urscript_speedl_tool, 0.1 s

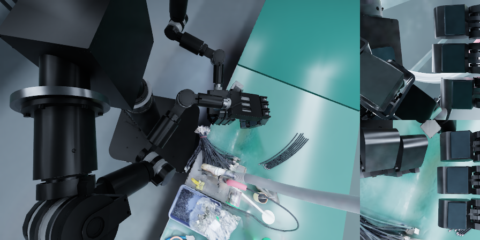R 275 721 288, -13 99 1, -73 -10 68, 19, tips -110 -69 128, -95 -94 121, -71 -112 121, -48 -130 117. L 263 723 273, 34 -81 -47, -58 21 -78, 11, tips -113 71 127, -92 91 118, -65 105 119, -42 122 111. Base. Camera 920, 0 95 32, 100 0 0

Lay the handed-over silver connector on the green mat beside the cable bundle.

speedl(in_tool([0.011, 0.002, -0.010, -0.04, 0.02, 0.00]), a=5) # right
rq_move(211) # right
set_thumb([0.000, 0.000, 0.000]) # right
set_index([0.000, 0.000, 0.000]) # right
set_middle([0.000, 0.000, 0.000]) # right
set_ring([0.000, 0.000, 0.000]) # right
speedl(in_tool([0.005, 0.008, -0.001, -0.04, 0.03, 0.00]), a=5) # left
rq_move(232) # left
set_thumb([0.000, 0.000, 0.000]) # left
set_index([0.000, 0.000, 0.000]) # left
set_middle([0.000, 0.000, 0.000]) # left
set_ring([0.000, 0.000, 0.000]) # left
set_base([0.000, 0.000, 0.00])
